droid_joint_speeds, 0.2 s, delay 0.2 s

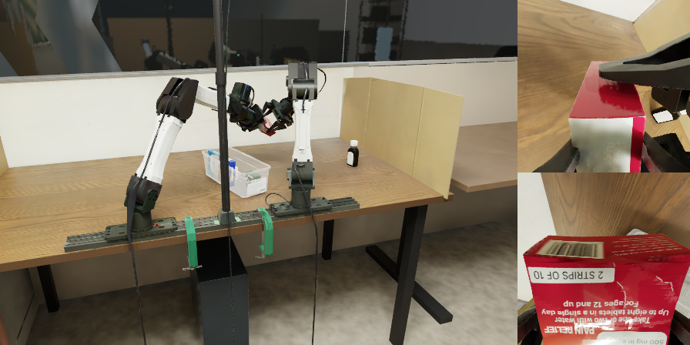R joints -19 107 94 -63 -49 50, 416 -259 202, 38 66 -64, -76 -17 -63, 74. L joints -51 124 103 -5 2 -44, 404 -240 206, 55 -70 -45, -36 -69 63, 28. Camera -1024 196 577, 89 -26 -36, -29 -96 0

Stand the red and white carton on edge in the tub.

[-0.05, 0.02, 0.09, -0.06, 0.00, -0.07, 0.06, -0.01, 0.00, 0.00, 0.00, -0.01, 0.00, 0.80]
